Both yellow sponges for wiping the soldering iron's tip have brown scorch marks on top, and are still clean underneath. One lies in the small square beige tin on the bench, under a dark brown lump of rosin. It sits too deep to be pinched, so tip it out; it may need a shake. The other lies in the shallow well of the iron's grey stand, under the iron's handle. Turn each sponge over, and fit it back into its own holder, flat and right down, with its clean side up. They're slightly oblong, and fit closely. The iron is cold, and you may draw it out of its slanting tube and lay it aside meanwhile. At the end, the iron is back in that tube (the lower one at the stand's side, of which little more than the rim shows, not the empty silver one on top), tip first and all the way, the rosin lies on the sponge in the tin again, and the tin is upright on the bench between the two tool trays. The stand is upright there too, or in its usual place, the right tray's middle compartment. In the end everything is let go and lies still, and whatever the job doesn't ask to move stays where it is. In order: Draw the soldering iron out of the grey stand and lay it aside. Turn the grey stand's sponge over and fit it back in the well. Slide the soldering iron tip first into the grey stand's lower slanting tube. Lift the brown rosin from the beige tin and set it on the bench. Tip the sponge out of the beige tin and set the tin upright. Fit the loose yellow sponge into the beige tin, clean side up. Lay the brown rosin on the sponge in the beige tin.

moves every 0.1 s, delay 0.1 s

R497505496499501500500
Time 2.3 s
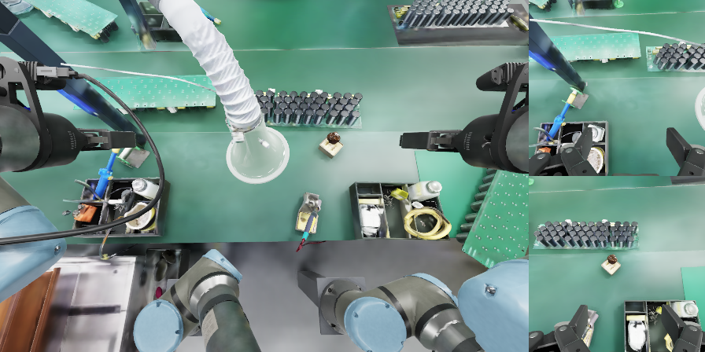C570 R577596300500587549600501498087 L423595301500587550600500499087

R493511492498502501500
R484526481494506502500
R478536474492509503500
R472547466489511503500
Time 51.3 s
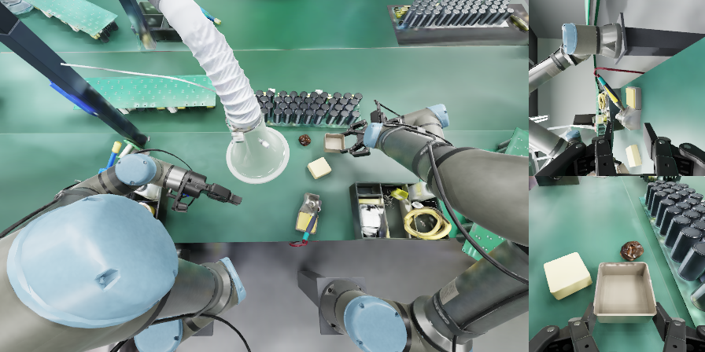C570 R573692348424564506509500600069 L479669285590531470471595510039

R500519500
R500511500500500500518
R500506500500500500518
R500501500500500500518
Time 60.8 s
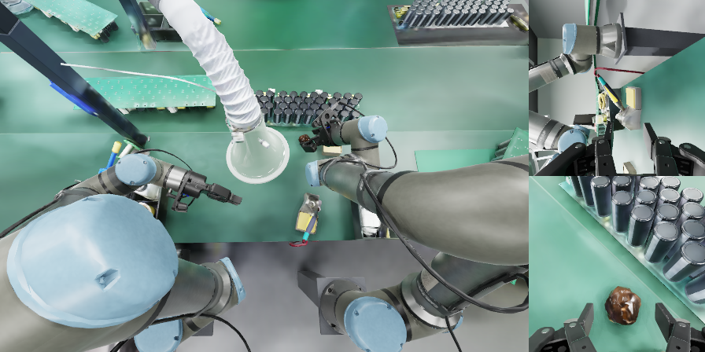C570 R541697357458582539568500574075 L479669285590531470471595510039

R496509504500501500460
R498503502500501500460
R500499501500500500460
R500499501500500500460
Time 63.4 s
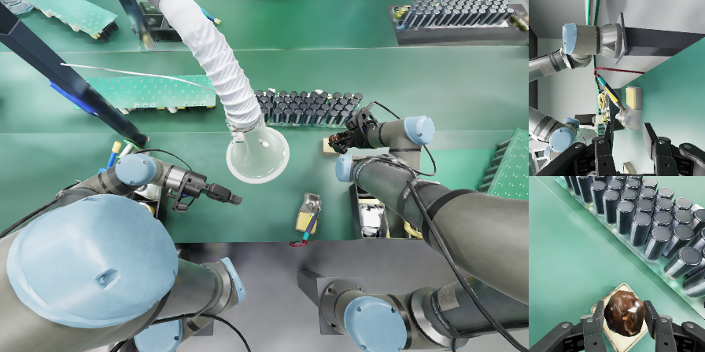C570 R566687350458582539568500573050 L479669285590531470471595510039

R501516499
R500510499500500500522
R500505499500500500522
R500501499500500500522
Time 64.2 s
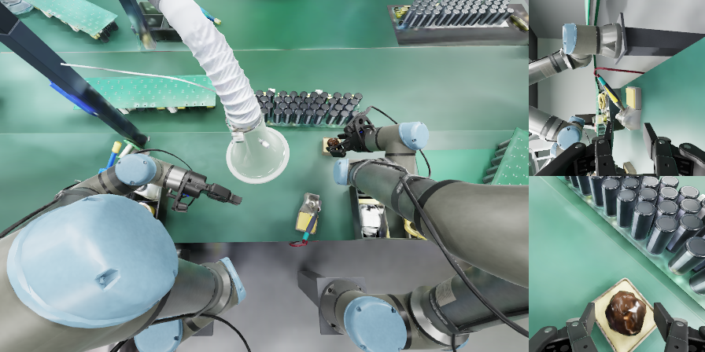C570 R566691350458582539568500573072 L479669285590531470471595510039

hold
R503493498499500500515
R505486496499500500515
R510472492500500500514
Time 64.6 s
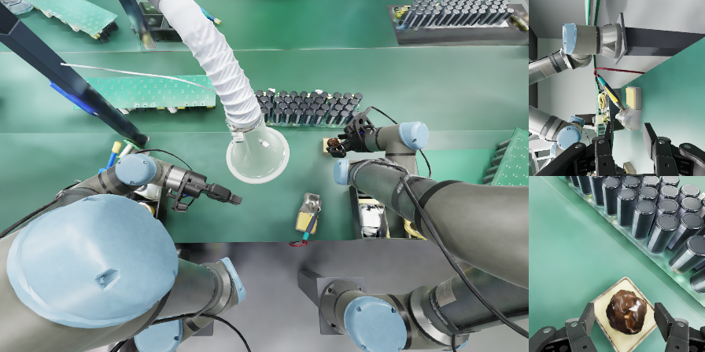C570 R567691349458582539568500573080 L479669285590531470471595510039

R512464489
R517457485
R518456483
R516463486
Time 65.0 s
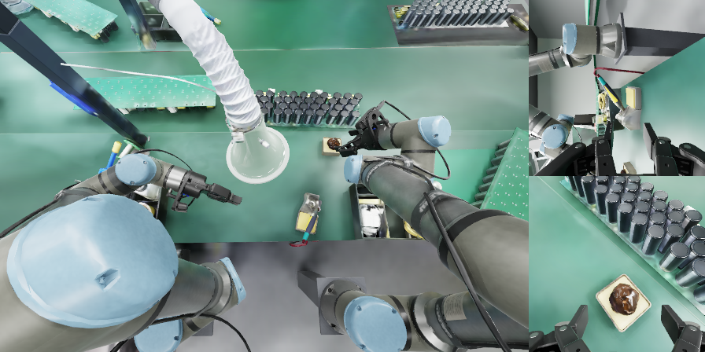C570 R571678345458582539568500573087 L479669285590531470471595510039

R511472490
R506486496
R503493499
R501498501
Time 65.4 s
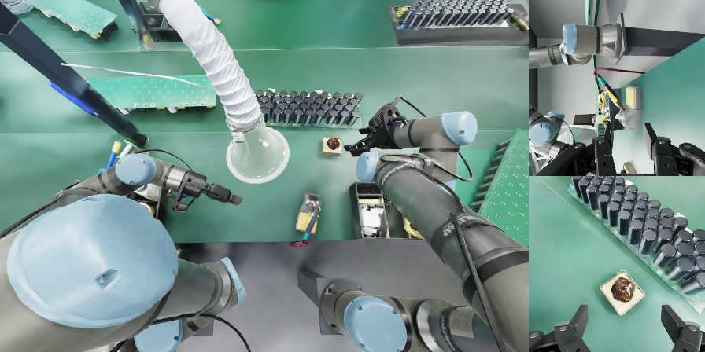C570 R575669341458582539568500573087 L479669285590531470471595510039

hold
hold
L500500500500500500540
L500500500500500500540
L500500500500500500540
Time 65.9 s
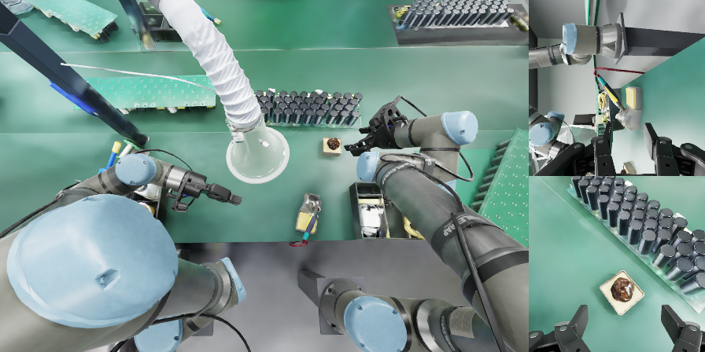C570 R575669341458582539568500573087 L479669285590531470471595510048

L500500500500500500533
L500500500500500500520
L500500500500500500508
hold
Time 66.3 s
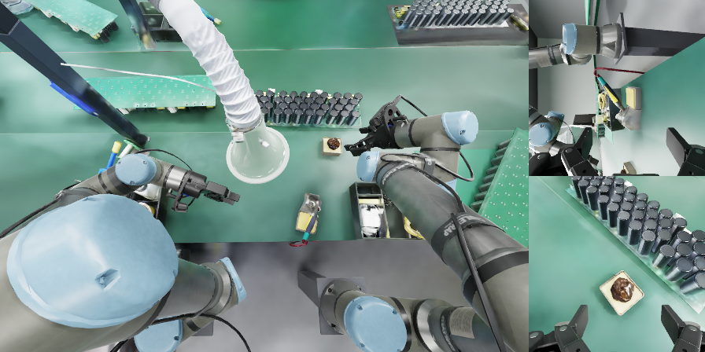C570 R575669341458582539568500573087 L479669285590531470471595510087

hold
hold
hold
hold
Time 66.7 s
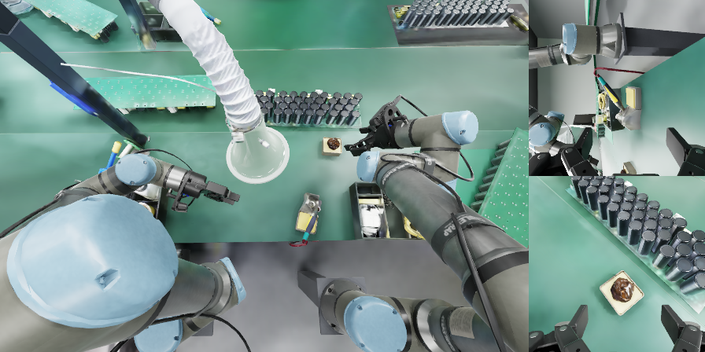C570 R575669341458582539568500573087 L479669285590531470471595510087

hold
hold
hold
hold
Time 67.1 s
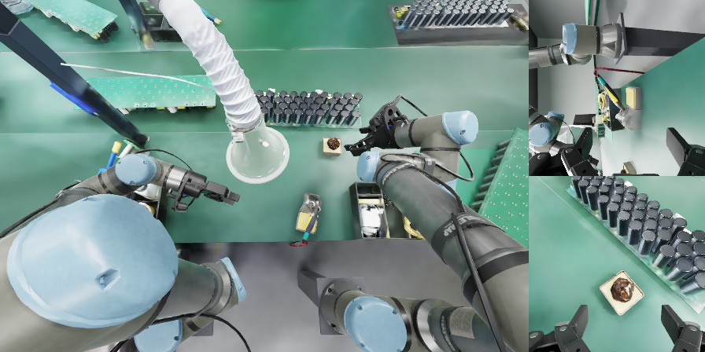C570 R575669341458582539568500573087 L479669285590531470471595510087

hold
hold
hold
hold
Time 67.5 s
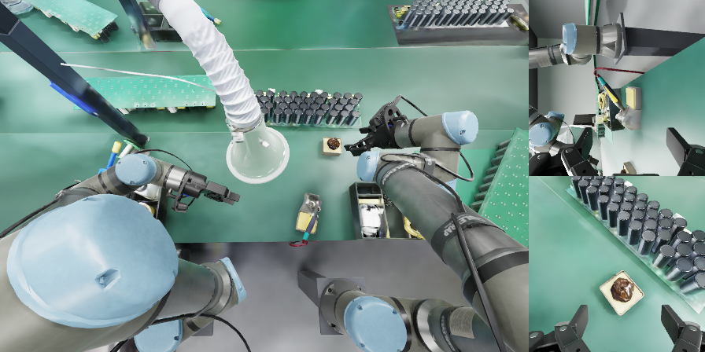C570 R575669341458582539568500573087 L479669285590531470471595510087

done
